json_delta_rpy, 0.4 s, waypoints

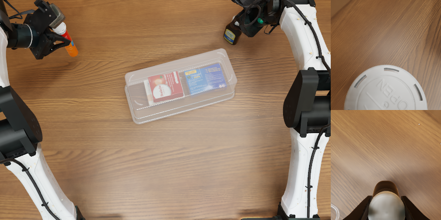R 580 -187 100, 40 40 -83, 71 -71 -1, 30. L 511 302 150, 37 -60 -71, -84 -55 2, 27. Camera 28 37 923, 33 -1 -94, -3 -100 0

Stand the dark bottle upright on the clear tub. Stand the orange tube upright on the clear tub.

{"right": {"position": {"x": 0.1, "y": 0.0, "z": 0.0}, "grip": 0.15}, "left": {"position": {"x": -38.0, "y": -157.8, "z": 67.9}, "rotation": {"roll": 0.4, "pitch": 0.5, "yaw": 5.2}, "grip": 0.14}}
